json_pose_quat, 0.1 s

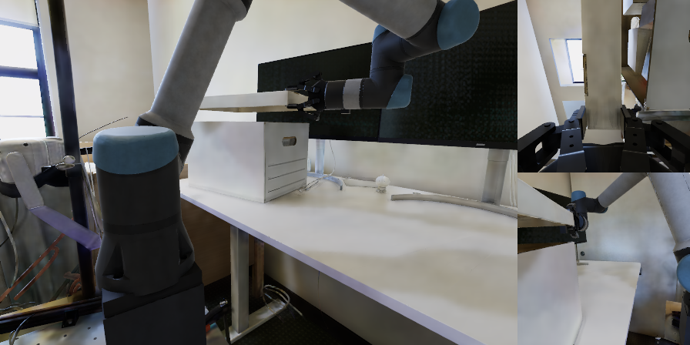R 447 164 332, -45 89 1, -1 0 -100, 36. Camera -57 -426 252, 54 82 -19, 84 -55 0
{"arm": {"position": [0.447, 0.164, 0.332], "rotation": [0.690, -0.686, -0.160, 0.167], "gripper": 0.036}}

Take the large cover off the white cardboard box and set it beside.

{"arm": {"position": [0.456, 0.040, 0.327], "rotation": [0.696, -0.695, -0.128, 0.128], "gripper": 0.000}}
